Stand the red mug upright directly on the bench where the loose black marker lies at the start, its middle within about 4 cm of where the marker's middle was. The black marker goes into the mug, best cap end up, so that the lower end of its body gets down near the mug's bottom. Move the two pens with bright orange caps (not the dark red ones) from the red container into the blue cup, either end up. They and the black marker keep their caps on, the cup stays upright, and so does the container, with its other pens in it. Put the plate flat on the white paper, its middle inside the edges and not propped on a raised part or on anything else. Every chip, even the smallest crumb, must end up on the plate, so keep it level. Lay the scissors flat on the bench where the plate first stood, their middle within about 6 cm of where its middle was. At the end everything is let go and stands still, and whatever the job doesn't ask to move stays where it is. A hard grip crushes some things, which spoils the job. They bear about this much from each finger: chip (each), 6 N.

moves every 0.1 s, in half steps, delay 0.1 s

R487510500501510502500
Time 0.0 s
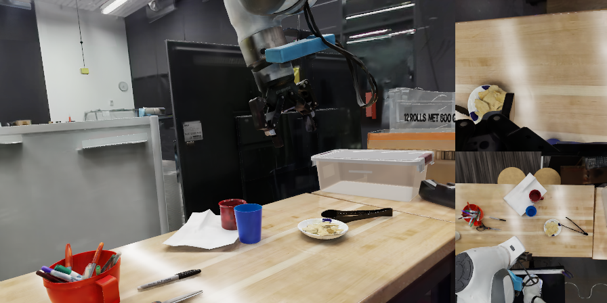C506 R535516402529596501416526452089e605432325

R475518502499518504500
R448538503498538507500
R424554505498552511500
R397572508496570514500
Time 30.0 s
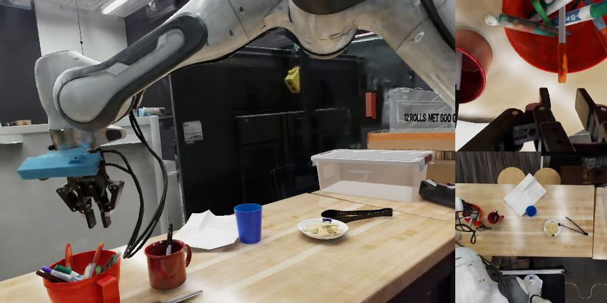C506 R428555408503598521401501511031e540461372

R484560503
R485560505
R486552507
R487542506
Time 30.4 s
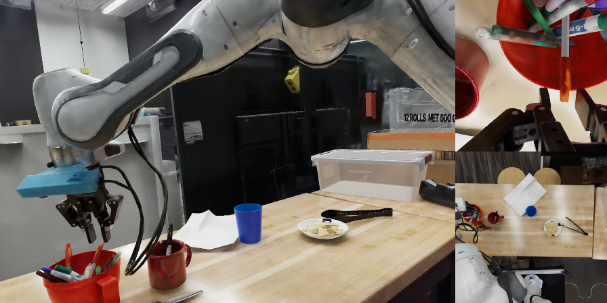C506 R428563408505598520401503510031e538465372

R487526506
R489512504
R489504504
R489500504502500506500
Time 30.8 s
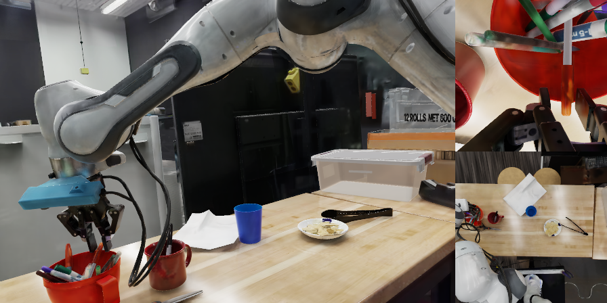C506 R428566408505598520401503510031e537466373

R489500504
R491500503
R492502503
R496504501
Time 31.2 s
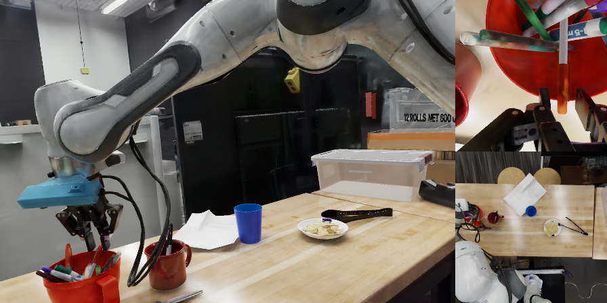C506 R426566409503598520400501510031e537467373

R500504500501500502470
R503504501500500500470
R504502501500500500473
R504500501500500500483
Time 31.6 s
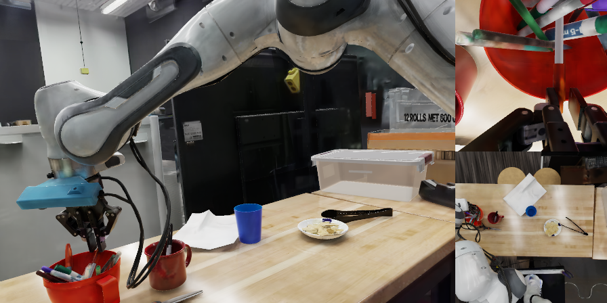C506 R426566409502598521400500510010e537467373

R504500499500500500490
R504500499500500500490
R504500499500500500490
R504500499
R504500499
R504498499
R504498499
R504498499
R504498499
R504498499
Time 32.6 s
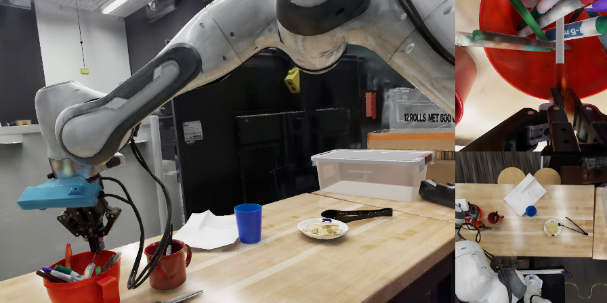C506 R426567409502598521400500510010e537467373

hold
hold
hold
hold
